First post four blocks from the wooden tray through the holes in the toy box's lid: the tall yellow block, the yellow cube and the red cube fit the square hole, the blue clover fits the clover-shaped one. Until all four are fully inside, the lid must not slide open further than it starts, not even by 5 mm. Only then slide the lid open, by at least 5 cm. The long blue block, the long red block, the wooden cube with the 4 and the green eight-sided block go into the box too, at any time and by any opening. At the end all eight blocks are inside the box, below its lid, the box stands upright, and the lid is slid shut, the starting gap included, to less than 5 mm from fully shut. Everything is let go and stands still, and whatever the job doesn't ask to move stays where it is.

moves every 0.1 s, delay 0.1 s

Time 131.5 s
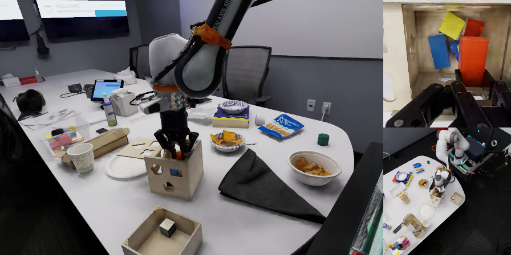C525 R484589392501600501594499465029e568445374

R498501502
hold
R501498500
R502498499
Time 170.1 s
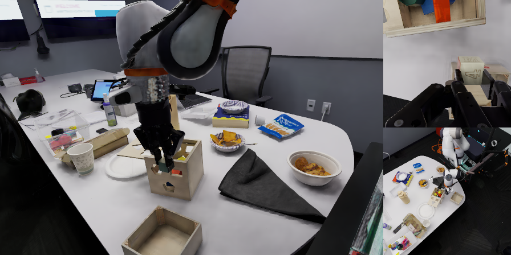C525 R478573368503600501588498453028e571437365

R508486539499495501490
R505489528498496501490
R503488530498496501490
R501488533498495501490
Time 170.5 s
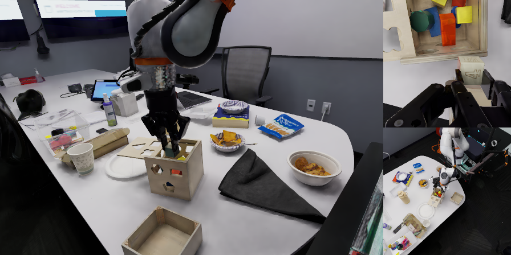C525 R481570380503600502590498457028e575435367

R501486539498495501490
R499489531498496502490
R499492533498496502490
R499495534498496502490
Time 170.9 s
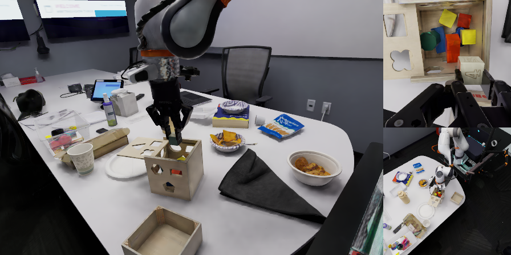C525 R483567391503600502592498460028e577435369

R499497531498497502490
R497503530498497502490
R495509526498497502490
R492513522498497502490
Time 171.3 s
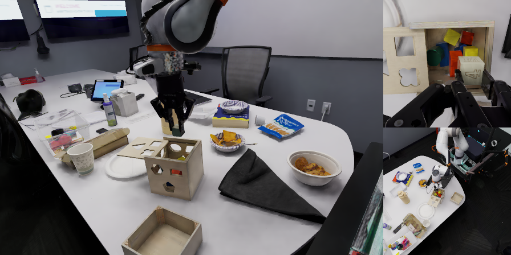C525 R484565400503600503593498463028e579435371

R491514516498498502490
R491516512498498502490
R491516509499498502490
R491516507499498502490
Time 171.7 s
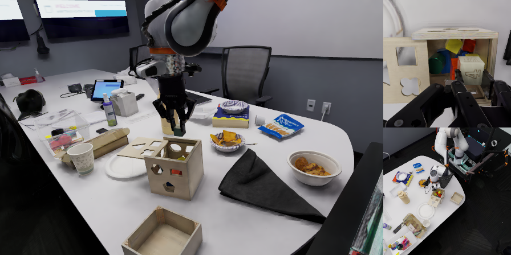C525 R485568404503600502593498464028e578437374

R491516507500498503490
R490516508500498503490
R490516508501498503490
R490515508501498503490
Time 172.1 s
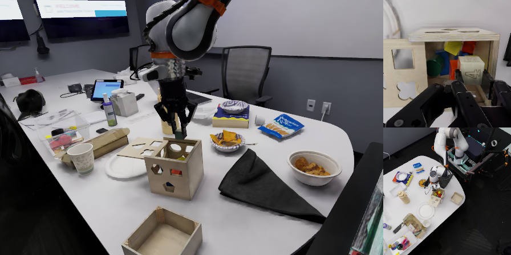C525 R485571404504600500593497464028e577439375

R489513507501498503490
R489510506501498503490
R488508506501498503490
R488507506501498503490
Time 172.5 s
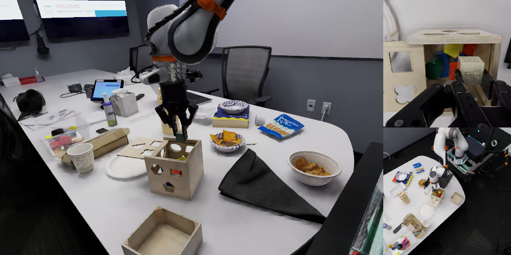C525 R486573404504600500593496464028e577440376

R488506506501498503490
R489506506501498503490
R491506505
R494505503
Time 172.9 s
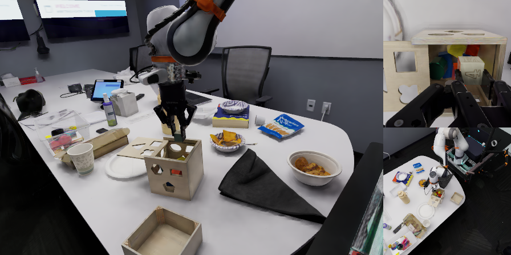C525 R484573405502600501594498465028e576440377

R496503502
R498501501
hold
R501498500
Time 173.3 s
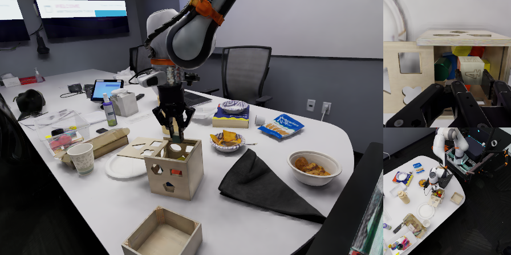C525 R483575406501600501594499466028e575442378

R501498499
R502498499
R502498499
R502498499
R502498499
R502498499
R502498499
R500508500
R499517501
R499526501
R498532500
R497533500
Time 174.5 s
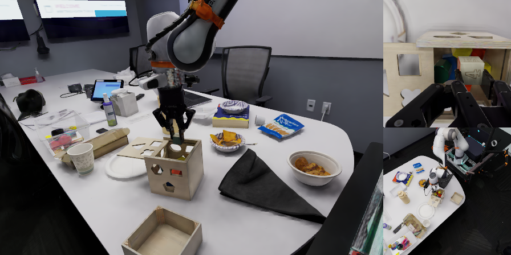C525 R483577406502600501595499467028e574443378

R496526500
R495521501
R494517502500503501490
R494516502500503501490
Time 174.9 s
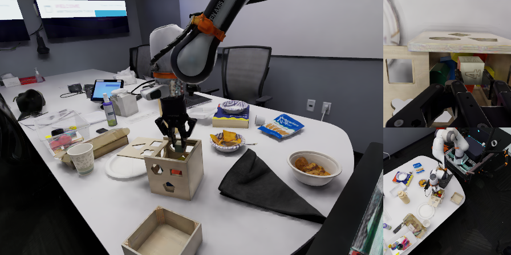C525 R484584406502600501595499468028e572446380

R495515501
R495515501
R496515501
R496516501
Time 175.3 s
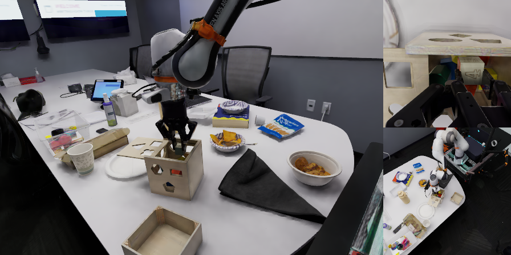C525 R484586406501600501595499468028e571447381

R496514501
R495512501
R495509501
R495507501
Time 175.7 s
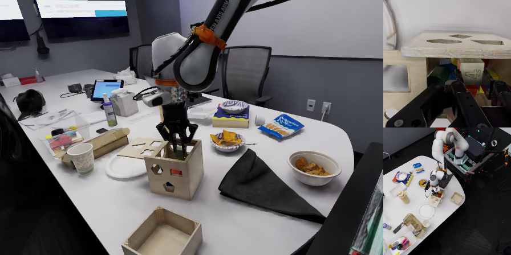C525 R484589406501600501595499468028e570448382

R495507501
R495507501
R496506501
R497505500
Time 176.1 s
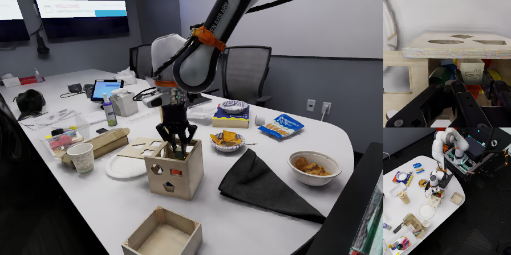C525 R483589406501600501594499467028e570449382

R498503500
hold
hold
hold
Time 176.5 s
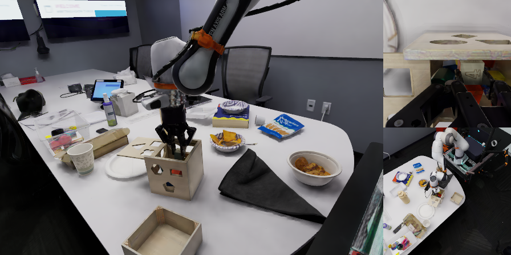C525 R482591406501600501594499466028e569450383

R501498500
R502498500
R502498500
R502499500
R502499500
R502499500
R502499500500500500514
R502499500500500500507
R502499500500500500507
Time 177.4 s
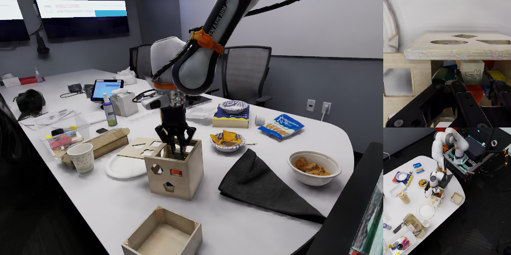C525 R482591406501600501594500466028e569450383

R501498500
R501498500
R501498500
R501498499
R501499499
R502499499
R502499499
R503487498
R504475498499499499500
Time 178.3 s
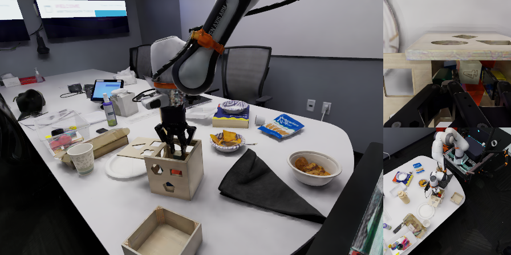C525 R482590406501600501594500466035e569450382

R499467499
R494462498499500500500
R481469500499500501500
R469478502499499502500
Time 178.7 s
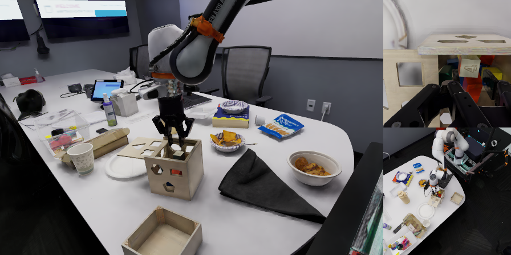C525 R481582408499600503594502465035e571446380

R461487504499499503500
R453494506499500503500
R448500507499500504500
R444505509499500504500
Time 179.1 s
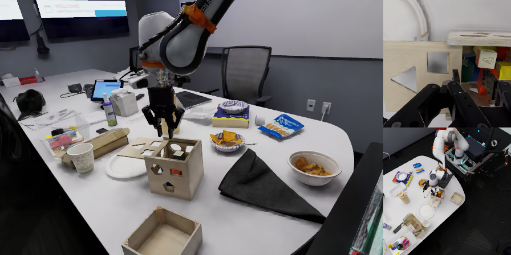C525 R471575409495600506594507467035e570446379

R455509508498501502500
R455511510499501502500
R453511512499501503500
R448510513500501503500
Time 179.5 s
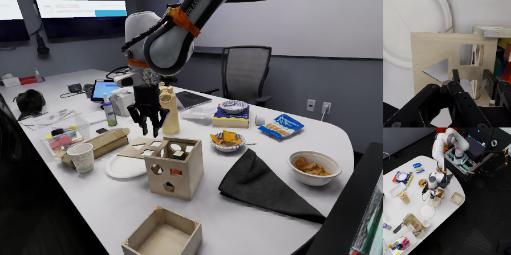C525 R461574410491599507594511467035e566450380

R458510511
R457511511500501502500
R459512511
R460512512500501502500
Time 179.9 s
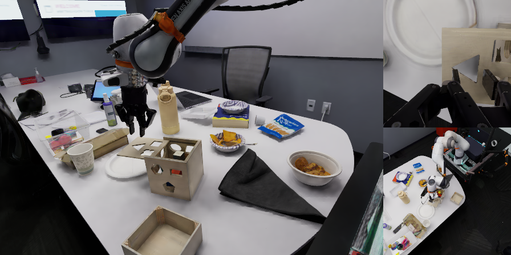C525 R448573413486599508593516467035e560457380

R464513512
R469513511500500501500
R475516510
R480517509
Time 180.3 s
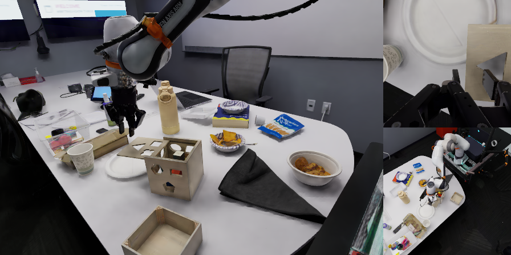C525 R439573414483598508592519466035e556463380

R483518508501499499500
R485518507
R487518506
R487517506500499499500
